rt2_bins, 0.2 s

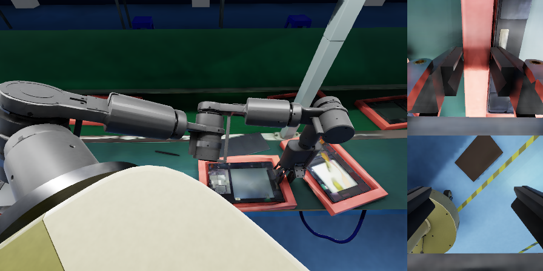R 462 -417 129, 2 1 -100, 3 -100 -1, 78. L 567 91 37, 0 0 -100, -75 67 0, 28. Base. Head 46 47. Camera 99 43 675, 48 48 -74, 71 -71 0

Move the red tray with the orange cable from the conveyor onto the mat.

0 128 128 128 128 128 128 0 128 128 127 128 128 128 255 128 128 128 128 128
